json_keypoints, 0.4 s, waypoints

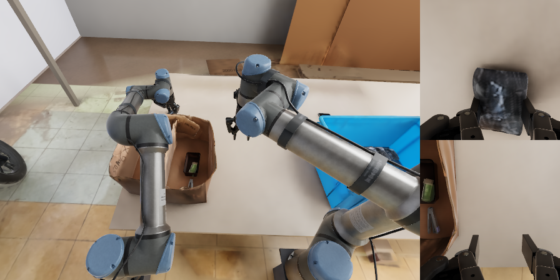R 403 -86 329, 0 0 -100, 1 -100 0, 48. L 882 296 15, 9 -5 -99, 52 86 0, 43. Camera -122 42 917, 65 0 -76, 3 -100 3
{"right": {"points": [403.6, -85.4, 449.0, 403.2, -51.6, 328.9, 403.6, -120.1, 329.1]}, "left": {"points": [871.1, 302.5, 134.4, 898.5, 323.0, 15.1, 865.8, 268.8, 15.1]}}

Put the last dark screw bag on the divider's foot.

{"right": {"points": [403.5, -85.4, 449.1, 403.2, -52.0, 329.0, 403.7, -119.9, 329.3]}, "left": {"points": [863.6, 303.0, 188.2, 880.7, 306.3, 68.9, 868.7, 286.4, 68.9]}}
